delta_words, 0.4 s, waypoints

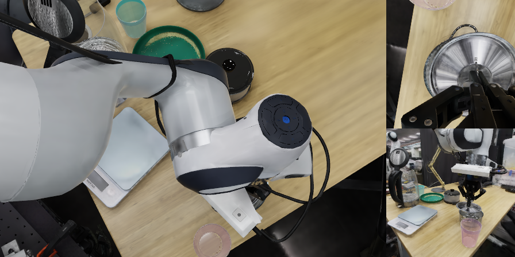R 86 760 153, -7 100 -2, -70 -3 72, 4. Camera 861, 0 94 33, 100 0 0

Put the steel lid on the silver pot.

R right 11 down 13 near 5 tipaway 0 close 4
